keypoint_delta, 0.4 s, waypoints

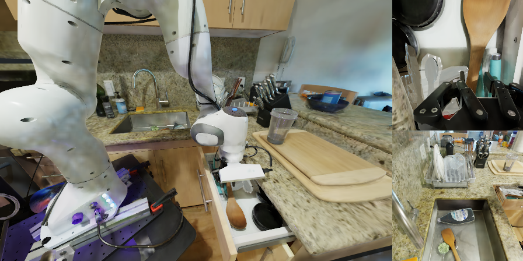R 137 460 377, 7 100 7, -100 7 -6, 42. Camera 370, 0 46 89, 100 0 0

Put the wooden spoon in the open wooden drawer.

R502432492498500499507501499
